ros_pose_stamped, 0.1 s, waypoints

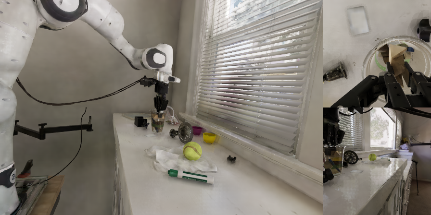R 565 285 91, 0 0 -100, -12 99 0, 20. Camera 310 -578 246, 29 95 -13, 96 -28 9
pose: {position: {x: 0.5651, y: 0.2854, z: 0.0908}, orientation: {x: 0.062, y: -0.998, z: 0.001, w: 0.000}}
gripper: {position: 0.0204}

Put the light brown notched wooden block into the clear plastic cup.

pose: {position: {x: 0.5653, y: 0.2860, z: 0.0903}, orientation: {x: 0.062, y: -0.998, z: -0.004, w: -0.003}}
gripper: {position: 0.0336}
